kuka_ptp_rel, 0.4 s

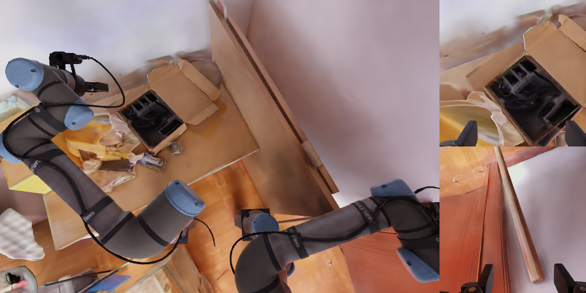R joints -160 -70 -91 -83 88 -161, 15 -679 1299, 12 -40 -91, 99 4 12, 63. L joints -46 -88 -77 -85 73 41, 539 449 1294, 46 1 -89, 0 -100 -1, 87. Camera 70 -1 1995, 30 -3 -95, -4 -100 2

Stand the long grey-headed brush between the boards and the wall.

R: PTP_REL {A1 -4.73, A2 -1.46, A3 -9.40, A4 21.09, A5 8.38, A6 -17.59}
R: GRIP(55.1)
